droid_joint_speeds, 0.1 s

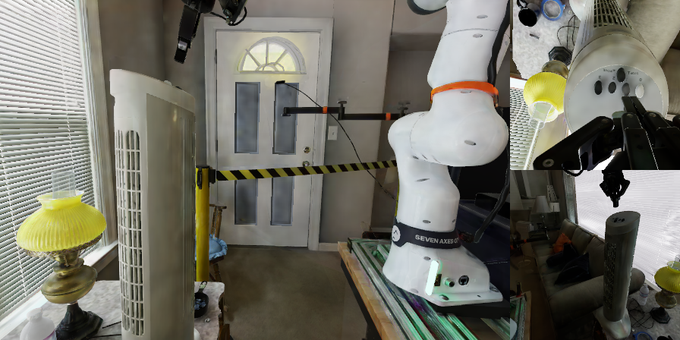R joints 5 -14 -6 -106 5 109 -23, 550 10 789, 29 10 -95, -35 94 -1, 0. Camera 340 565 634, 8 -98 -16, -100 -9 0

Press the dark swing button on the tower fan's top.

[0.00, 0.00, 0.00, 0.00, 0.00, 0.00, 0.00, 1.00]
